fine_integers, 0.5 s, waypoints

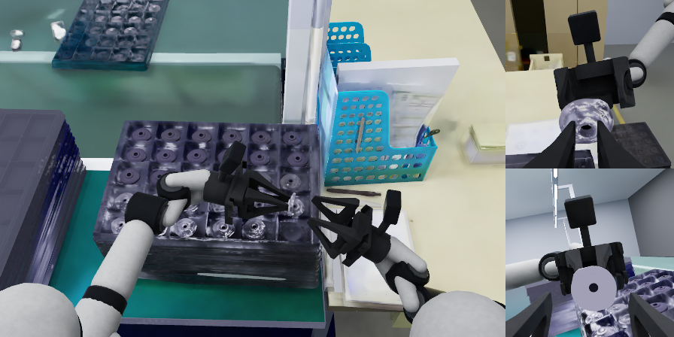R 428 -99 259, 27 87 41, 95 -19 -23, 54. L 444 -40 264, -20 -98 -4, -98 20 3, 15. Camera -46 -13 949, 63 3 -77, 4 -100 -1
42814,-9863,25947,-11130,-6185,-14206,5373,44386,-3955,26435,11052,-13041,10217,1512

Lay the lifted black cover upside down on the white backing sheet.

42853,-9661,26140,-11092,-6304,-14231,5568,44060,-4411,26499,10942,-12893,10284,1062
